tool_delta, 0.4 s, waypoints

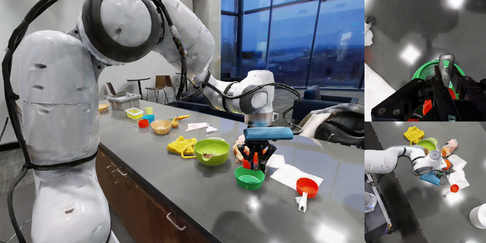R 249 398 571, 0 100 -5, -99 1 13, 20. Camera 526, -2 33 94, 100 7 0

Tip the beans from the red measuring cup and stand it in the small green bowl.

R500502519500500500480
